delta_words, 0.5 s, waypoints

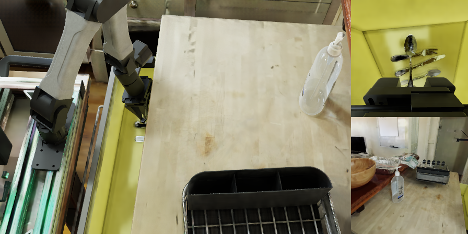R -103 1148 744, 31 95 -2, 92 -30 -24, 16. Camera 1001, 0 84 54, 100 0 0

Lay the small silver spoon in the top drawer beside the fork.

R right 8 down 27 near 18 tipnear 2 cw 24 tipright 15 close 16
